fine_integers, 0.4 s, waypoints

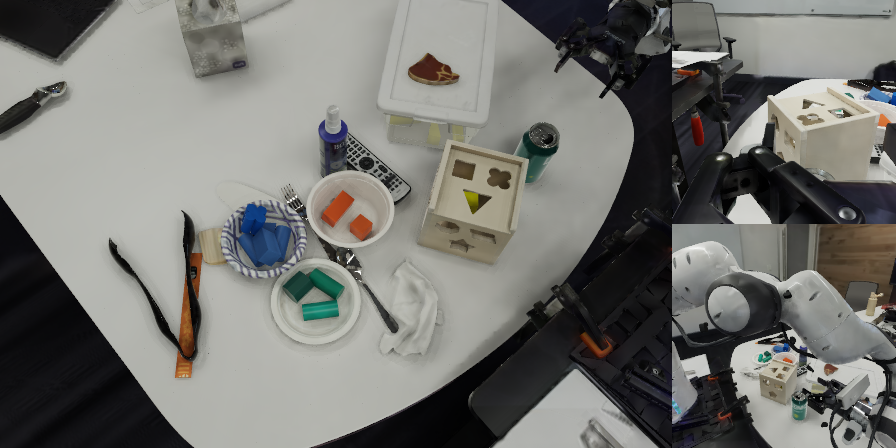R 433 -201 215, -17 98 -8, 99 17 1, 80. Camera 219 508 918, 34 -30 -89, -65 -76 0
43299,-20071,21474,-11363,-13558,-10541,7988

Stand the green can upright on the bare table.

43388,-20193,21281,-11342,-13644,-10590,7974
